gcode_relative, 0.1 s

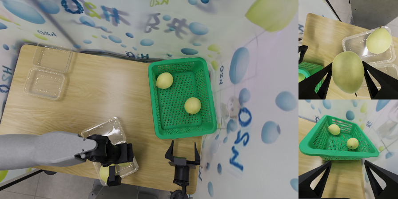R 364 -252 107, 93 -2 -36, 10 -95 29, 89. L 275 -11 123, -26 -31 -91, -33 92 -22, 75. Camera 428 -91 842, 14 2 -99, 15 -99 0

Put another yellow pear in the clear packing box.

T2 G91 G1 X-3.8 Y2.1 Z-2.1 A0.1 B0.2 C-0.9 S70.4
